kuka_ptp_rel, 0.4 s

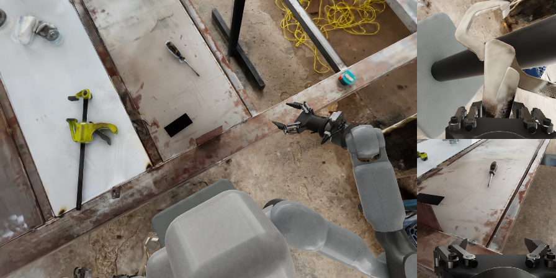R joints 41 -54 -66 124 55 -32 -51, 300 -448 139, 75 32 -58, 39 -92 1, 89. L joints 66 20 34 -119 -66 10 47, 24 274 -71, -29 -70 -65, -47 -49 73, 46. Camera 87 -35 1103, 25 -14 -96, -48 -88 0

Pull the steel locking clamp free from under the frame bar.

L: PTP_REL {A1 0.10, A2 -0.03, A3 -0.14, A4 -0.01, A5 0.12, A6 0.03, A7 -0.04}
L: GRIP(2.4)
